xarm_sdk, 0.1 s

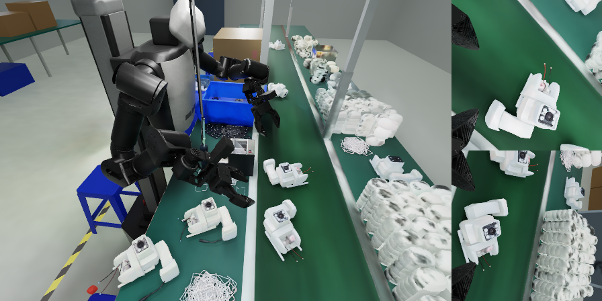R 373 -337 246, 78 21 -59, 28 -96 2, 92. L 463 120 192, 52 -24 -82, -68 -70 -22, 80. Camera 347 -840 819, -10 78 -62, 99 13 0
right.set_servo_cartesian([373.4, -336.8, 245.5, 177.8, -53.7, 17.9])
right.set_gripper_position(850)
left.set_servo_cartesian([462.7, 120.1, 192.4, -165.2, -31.8, -51.9])
left.set_gripper_position(738)

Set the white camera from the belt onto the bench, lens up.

left.set_servo_cartesian([470.1, 104.9, 193.7, -165.0, -30.4, -54.0])
left.set_gripper_position(741)
